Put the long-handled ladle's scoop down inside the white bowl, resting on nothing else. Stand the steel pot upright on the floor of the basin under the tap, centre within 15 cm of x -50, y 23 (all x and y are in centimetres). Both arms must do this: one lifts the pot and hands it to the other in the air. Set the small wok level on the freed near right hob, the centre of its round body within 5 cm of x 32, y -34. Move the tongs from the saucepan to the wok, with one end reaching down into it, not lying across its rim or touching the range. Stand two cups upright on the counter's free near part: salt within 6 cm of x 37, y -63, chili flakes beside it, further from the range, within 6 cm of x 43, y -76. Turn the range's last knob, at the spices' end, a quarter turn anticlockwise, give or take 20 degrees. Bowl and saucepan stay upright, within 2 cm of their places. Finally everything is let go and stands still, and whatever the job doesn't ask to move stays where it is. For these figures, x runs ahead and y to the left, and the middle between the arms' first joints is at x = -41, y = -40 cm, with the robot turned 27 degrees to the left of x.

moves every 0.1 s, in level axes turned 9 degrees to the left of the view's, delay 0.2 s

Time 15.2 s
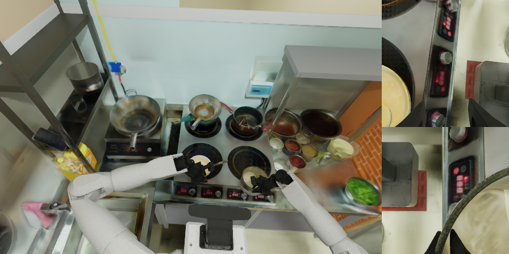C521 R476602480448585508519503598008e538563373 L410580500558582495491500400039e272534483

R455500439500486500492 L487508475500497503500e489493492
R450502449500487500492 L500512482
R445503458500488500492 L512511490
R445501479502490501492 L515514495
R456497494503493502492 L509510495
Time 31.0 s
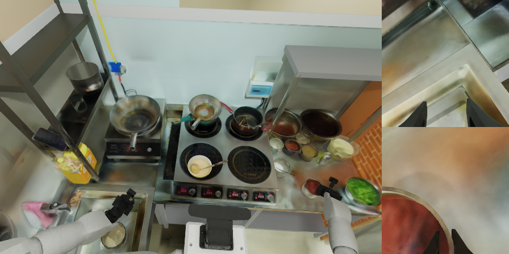C521 R611644483541577549576501435012e530577368 L306607503528566570572534439035e232497412

R499510493 L558468532513515507500
R498487495 L554474531511513507500e501544528
R498485496 L536485521507508503500e502532521
R498470499 L531493516505507503500
R503476499 L520501512502505505500
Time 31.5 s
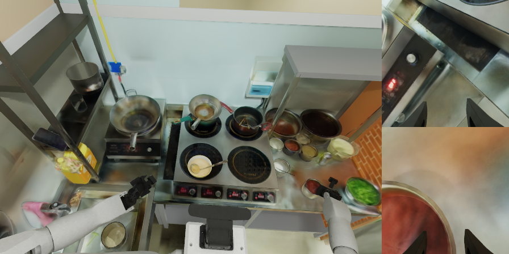C521 R610644482540578547576499435034e530577368 L333588520539552576550557435035e232513421

R488470520500492499500e512480502 L529489521506506504500
R487484518500493500500e510483504 L526489520506505503500
R477477531500489501500 L529488523507505503500
R488479523500493500500 L527490522506504504500
R477484535499487500500 L538485533509506506500
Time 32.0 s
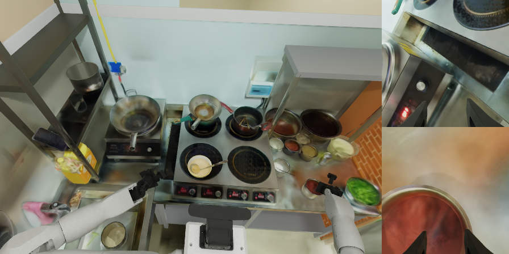C521 R605636486536579549581499441034e534570367 L345585528542550576538567436035e234529430

R466484550499481500500 L549480542512508507500
R453488562497476501500e503495542 L558477553515509509500e545569551
R448481574498473502500e501495552 L567473560517511511500e555565560
R444480580498471502500e499494560 L575472566518512513500e564557568
R440479585497468501500e496494569 L581470573521513515500e572548575
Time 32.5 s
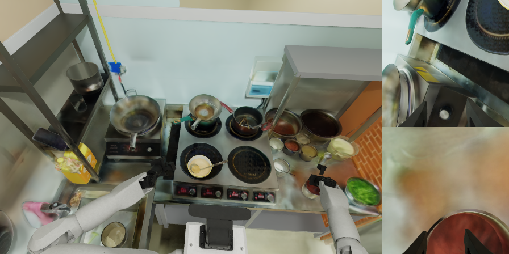C521 R594632501525581553592498460034e535569375 L359579541544543579524579443035e243550442

R442480581497470501500e495493568 L584475582522513516511e579541578
R443480578497471501500e494491567 L586481587523512517511e584534578
R453480564498476501500e496490556 L572486571518510514506e570524563
R465481551498482500500e497489544 L568498571517509515514e571520559
R476482538499487500500e499489533 L565508572516509515514e571516554
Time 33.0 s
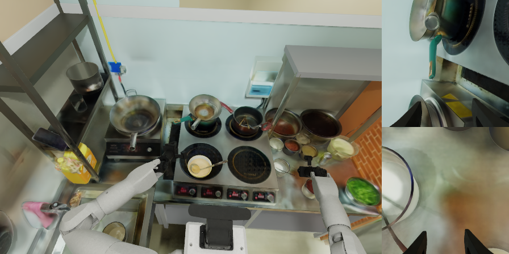C521 R581630517511583555598499482034e535568388 L378575562547535581506590458045e261564460

R486484526500492500500e500490522 L553513562513507513515e561512543
R495487515501497500500 L542515551510505510508e550509533
R501491505 L526509530505503506500e531505519
R502498500 L511502510
R502501498 L499498500
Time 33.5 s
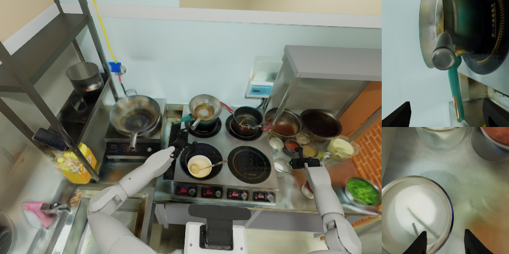C521 R572625530502583556600500496034e534566398 L398579586549528582487596476065e282570476

R501500498 L495501501
L496501501
R501501498
hold
hold
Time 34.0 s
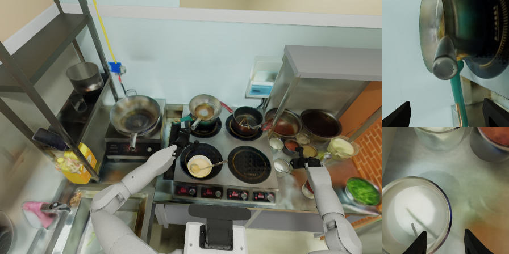C521 R572625530502583556600500496034e534566399 L399579587550528582486596476065e285570478

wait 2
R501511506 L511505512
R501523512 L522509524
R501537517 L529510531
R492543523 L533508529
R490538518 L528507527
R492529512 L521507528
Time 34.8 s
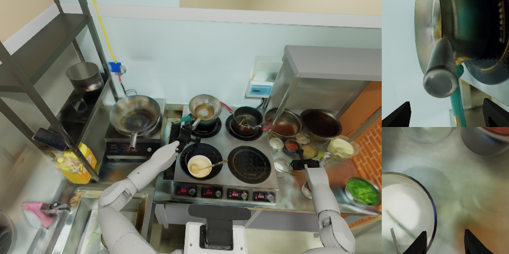C521 R577636531504584554600499494034e531568403 L405583596549529582486596475065e294572482

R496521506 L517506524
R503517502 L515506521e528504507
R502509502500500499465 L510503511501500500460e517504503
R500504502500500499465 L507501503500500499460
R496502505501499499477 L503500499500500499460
